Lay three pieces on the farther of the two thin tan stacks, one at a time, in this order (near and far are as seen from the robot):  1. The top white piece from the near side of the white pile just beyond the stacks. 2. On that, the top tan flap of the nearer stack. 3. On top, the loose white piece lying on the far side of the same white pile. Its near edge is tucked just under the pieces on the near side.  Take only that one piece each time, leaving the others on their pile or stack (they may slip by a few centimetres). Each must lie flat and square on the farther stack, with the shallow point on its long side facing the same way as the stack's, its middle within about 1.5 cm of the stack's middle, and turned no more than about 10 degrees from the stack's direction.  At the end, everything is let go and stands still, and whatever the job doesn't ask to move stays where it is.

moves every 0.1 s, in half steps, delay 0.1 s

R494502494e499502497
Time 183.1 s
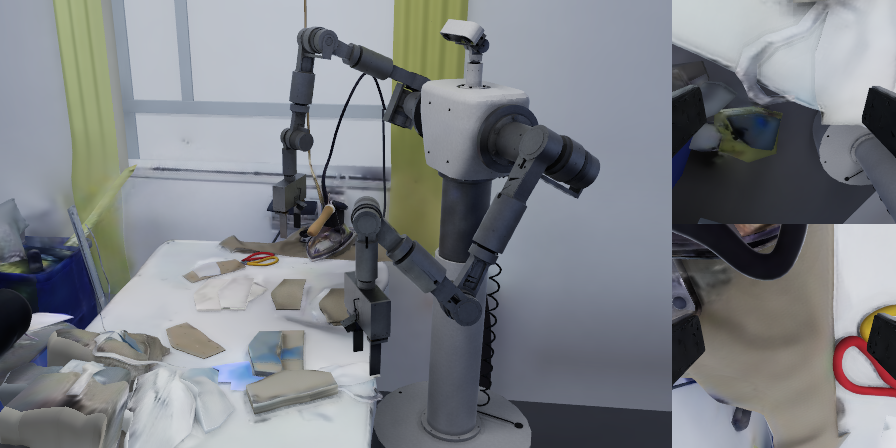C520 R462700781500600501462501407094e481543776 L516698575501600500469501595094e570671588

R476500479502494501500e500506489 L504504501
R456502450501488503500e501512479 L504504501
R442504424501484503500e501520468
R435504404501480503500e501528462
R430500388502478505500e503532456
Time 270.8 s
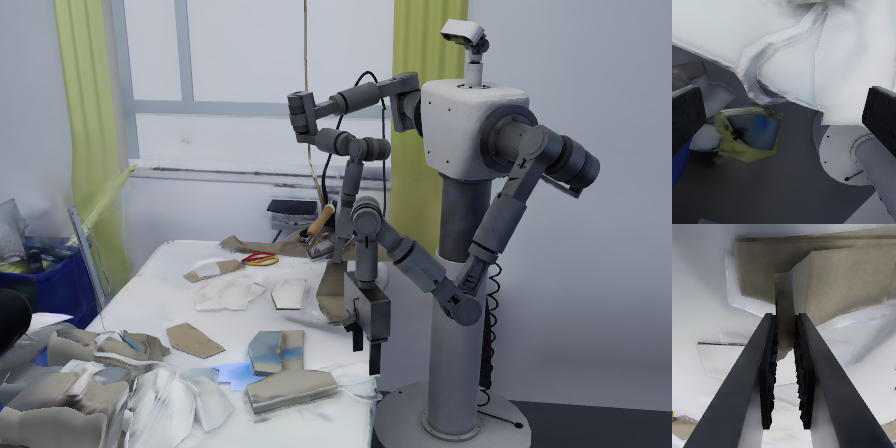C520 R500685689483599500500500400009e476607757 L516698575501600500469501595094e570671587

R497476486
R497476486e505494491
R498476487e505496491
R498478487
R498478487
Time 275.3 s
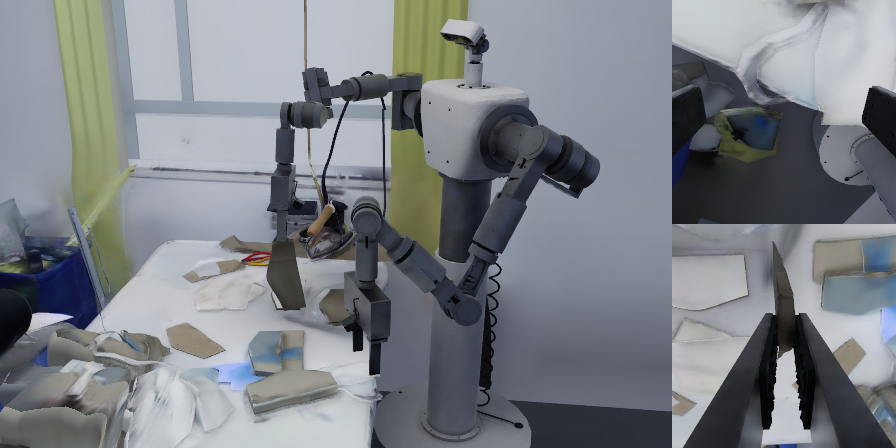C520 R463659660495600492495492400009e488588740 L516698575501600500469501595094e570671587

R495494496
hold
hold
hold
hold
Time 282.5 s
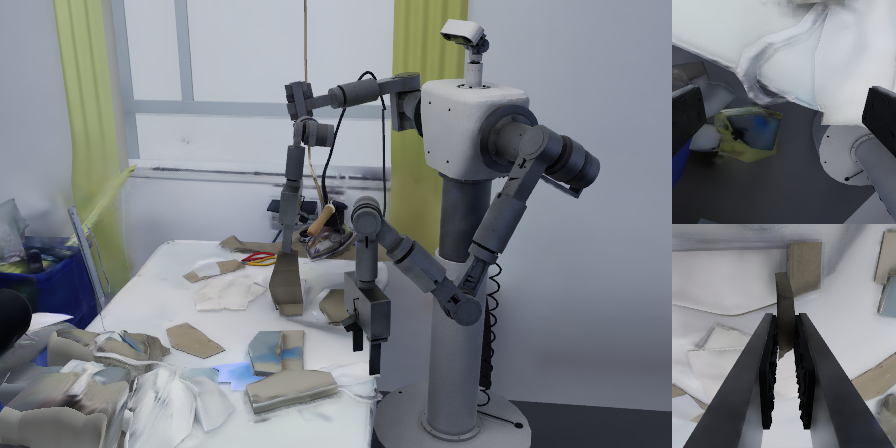C520 R466675680489599495495495400009e474601760 L516698575501600500469501595094e570671587

R505520521502500505493
R505520521
R503518520501500503493
R503518520
R505518521501500504493
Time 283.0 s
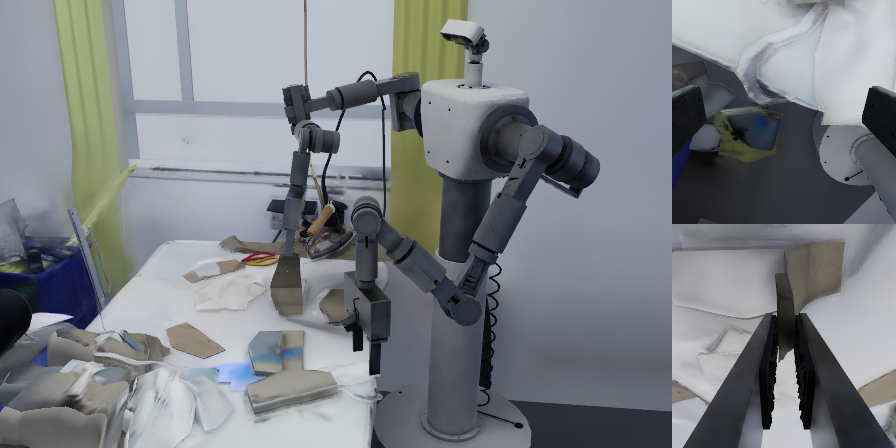C520 R467680685486599497495496400009e472603764 L516698575501600500469501595094e570671587

R504516518
R502516518
R501518522502500501493
R503520522
R501520520
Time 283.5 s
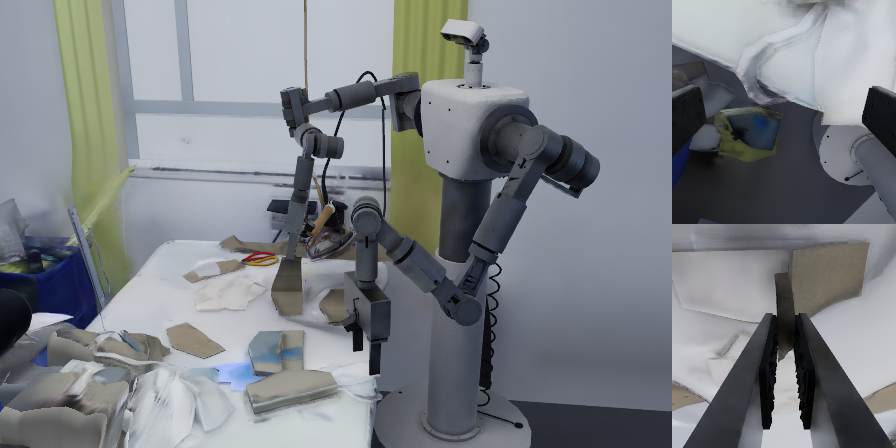C520 R467684690484599498495497400009e470606768 L516698575501600500469501595094e570671587

R501518522
R501518522502500501493
R501518522e498518512
R502516518
R500516517
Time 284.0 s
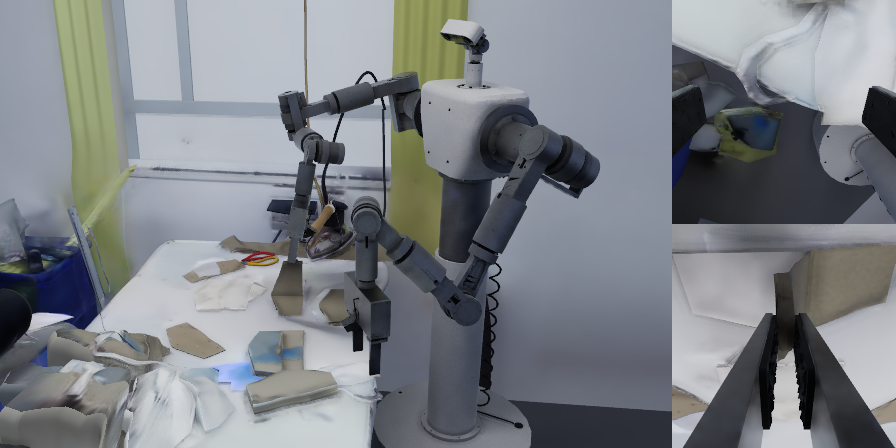C520 R468690696483599498496497400009e469610773 L516698575501600500469501595094e570671587

R500516519502500501493
R501518522
R501520522
R501520522
R501518522503500499493
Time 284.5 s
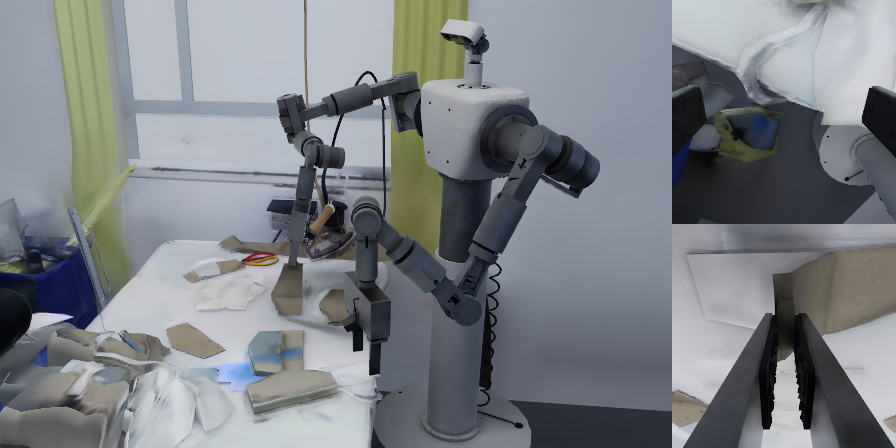C520 R468694701483599499496499400009e468613777 L516698575501600500469501595094e570671587

R501518522
R500514517
R500514517
R501518520
R501520522
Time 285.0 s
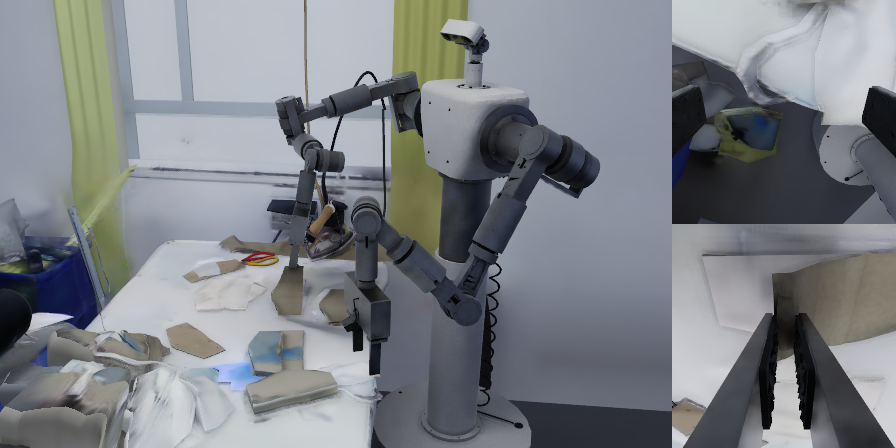C520 R468699707483599500496500400009e467615782 L516698575501600500469501595094e570671587

R501518522
R501518522
R501520522
R501520522
R500514517
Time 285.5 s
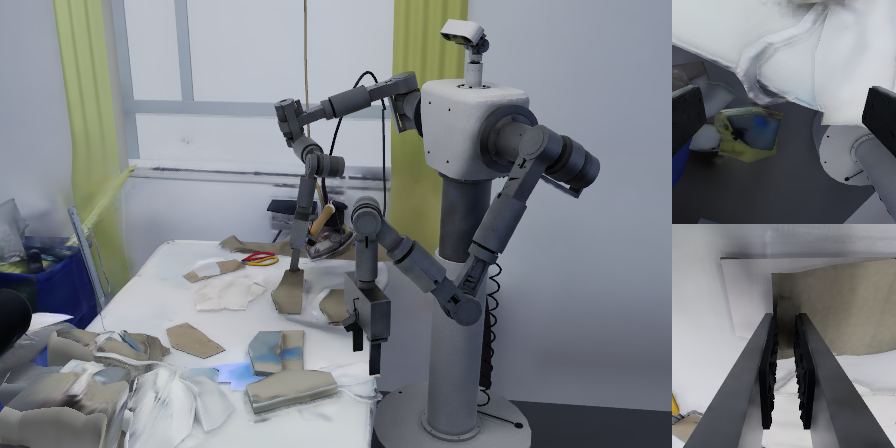C520 R468703712483599500496500400009e466618787 L516698575501600500469501595094e570671587

R500514517
R501518520
R501518522
R501516522
R501516520
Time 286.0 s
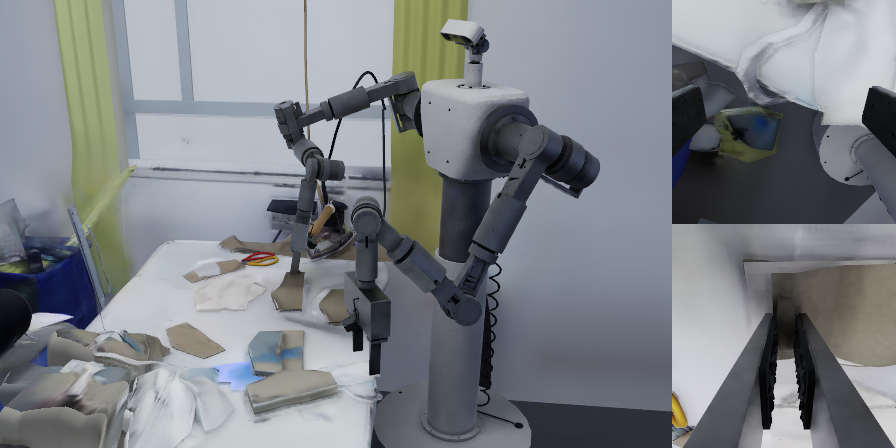C520 R468707717483599500496500400009e466620791 L516698575501600500469501595094e570671587

R501514515
R499514515
R499512515
R502510513
R500510511
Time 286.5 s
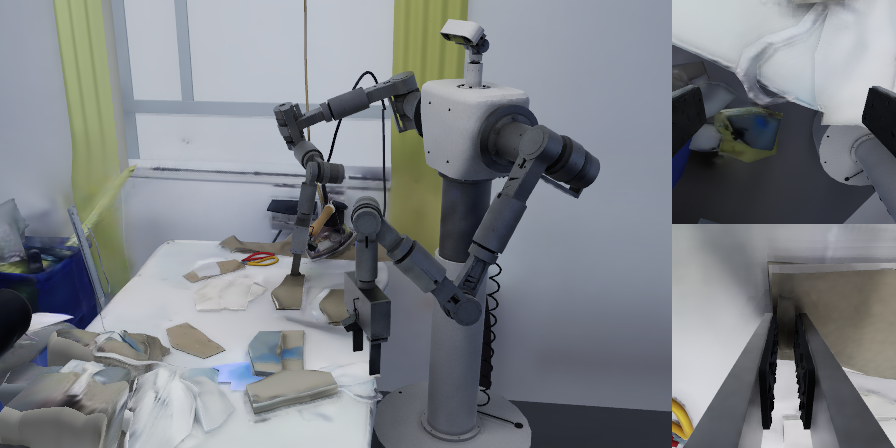C520 R468711721483599500496500400009e466622795 L516698575501600500469501595094e570671587

R501506504
R502502501500500500525
R500500500500500500525
R500500500500500500511
hold
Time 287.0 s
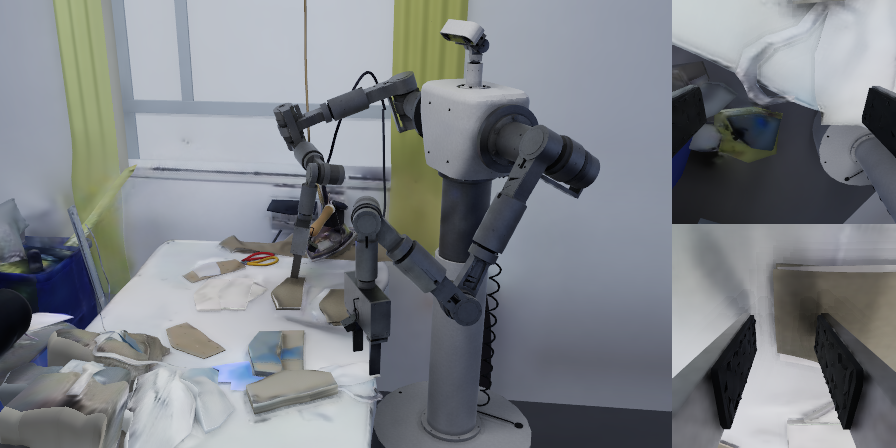C520 R468712722483599500496500400033e466622796 L516698575501600500469501595094e570671587

hold
hold
R500488500
R500476500
R499472502
R500472500
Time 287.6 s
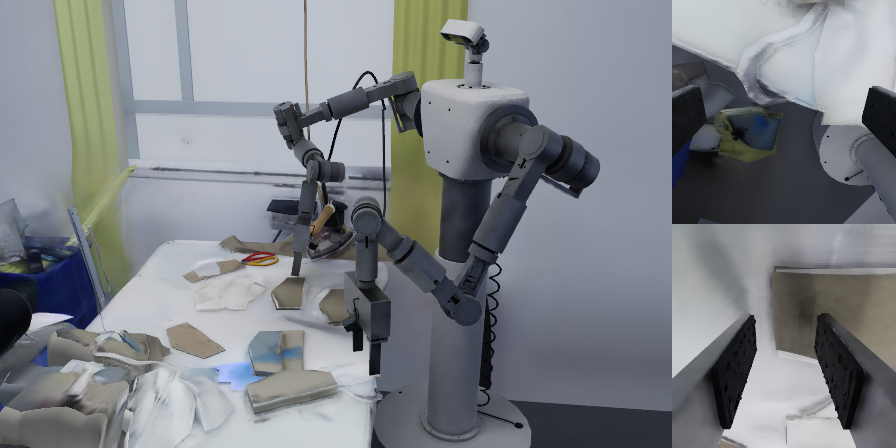C520 R469708722483599500496499400033e465621796 L516698575501600500469501595094e570671587

R500482500
R498494499
hold
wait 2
R488500498e499498497
R454498486501500503500e499492491
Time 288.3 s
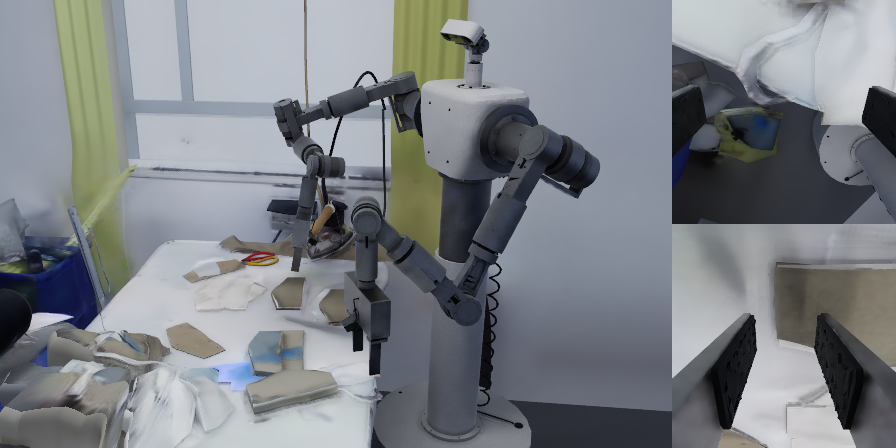C520 R468706722483599500496499400033e465619796 L516698575501600500469501595094e570671587

R413494475501498504500e498488487
R380490474501496504500e499482485
R357486478500496506500e498478482
R350480486497496508500e498476482
R356476499500498506500e498478482
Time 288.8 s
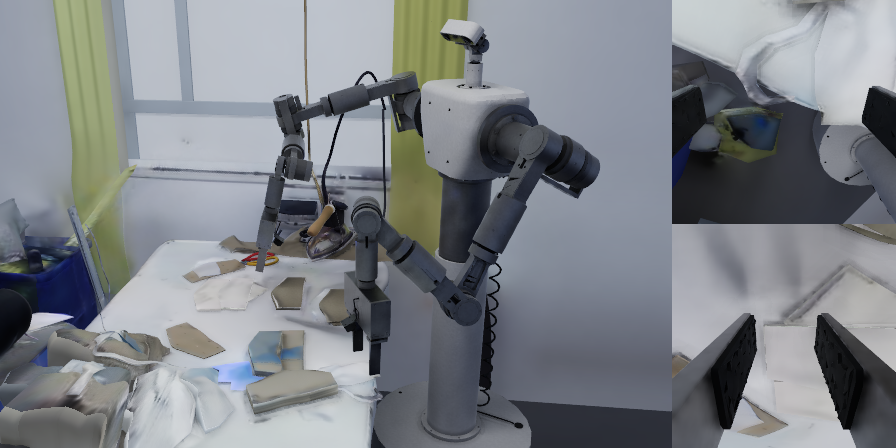C520 R438704717479598501500500400033e464615793 L516698575501600500469501595094e570671587

R371476509500498506500e500480481
R403480510498498506500e500484489
R443486509e500490494
R480494503e499496496
hold
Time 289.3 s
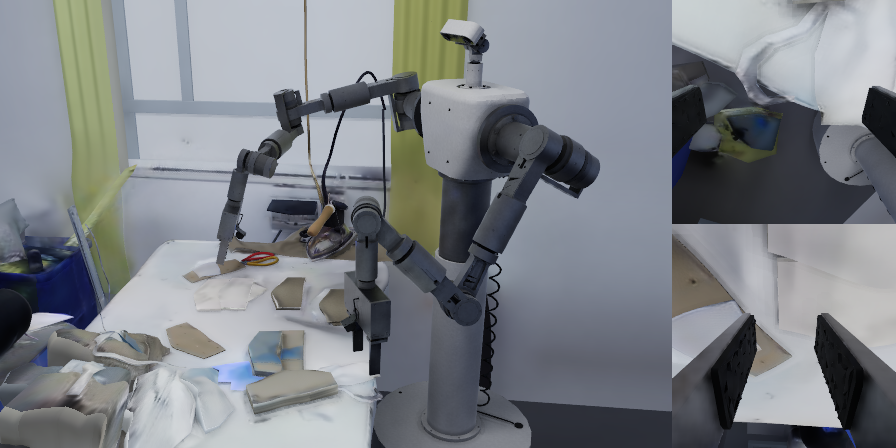C520 R413699719475597500501500400033e464611789 L516698575501600500469501595094e570671587

hold
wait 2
R496512499
R492522499
R491526501
R493528502
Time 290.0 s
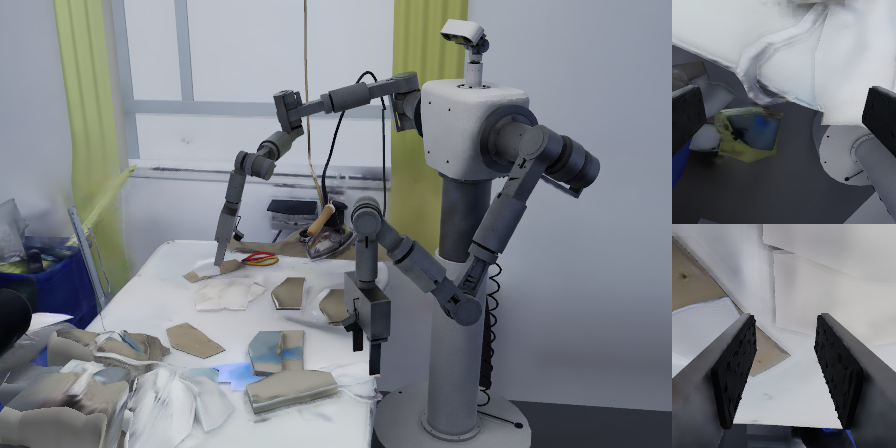C520 R411701719475597499501499400033e465612788 L516698575501600500469501595094e570671587

R493524502
R495526502
R497528501
R500528500
R500528500
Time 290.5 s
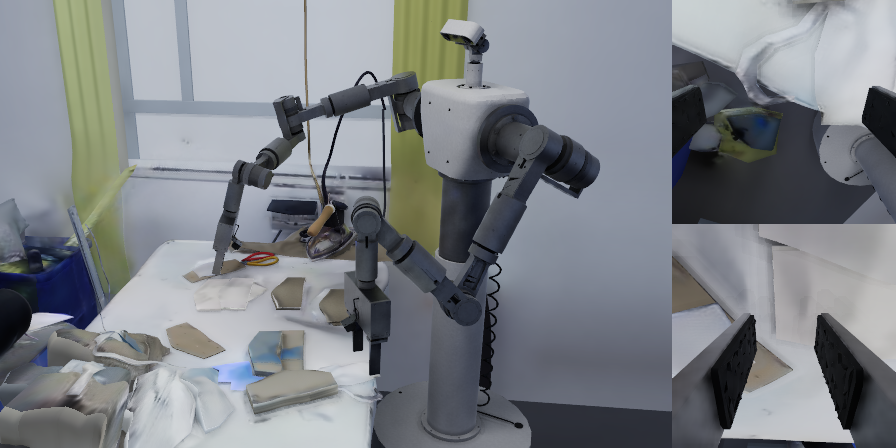C520 R410708719475597499501499400033e466616787 L516698575501600500469501595094e570671587

R500528500
R500520500
R500514500
R500508500500498500468
R502502501500498500468
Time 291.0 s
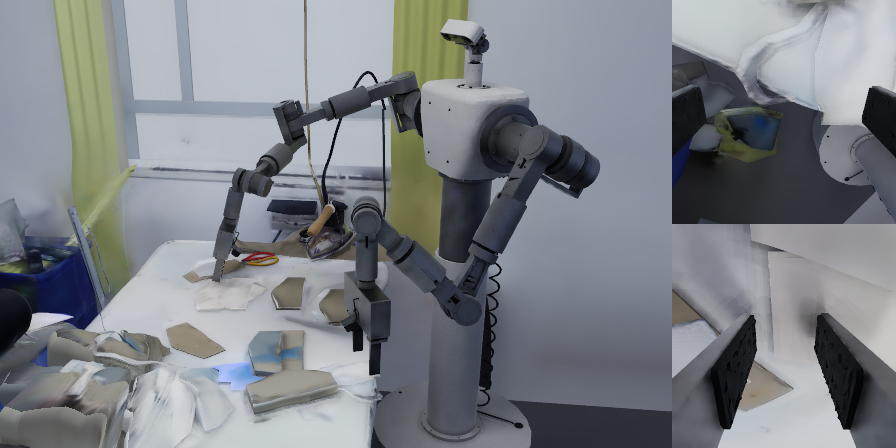C520 R409714719475597499502499400013e467618786 L516698575501600500469501595094e570671587

R502500501500500500488
R499500502500502500493
R499502502500500500493
R500502500500500500493
R489498500
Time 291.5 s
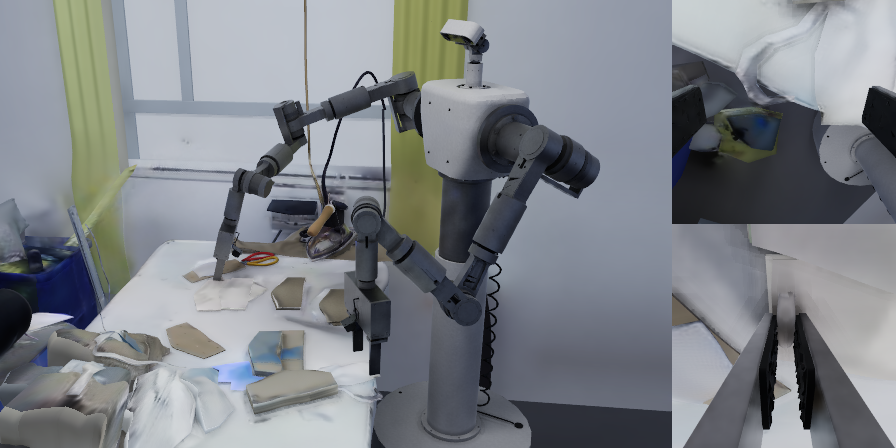C520 R410714719475597499502499400008e467619785 L516698575501600500469501595094e570671587

R477496500
R475496499
R480498497
R482496498
R482496498
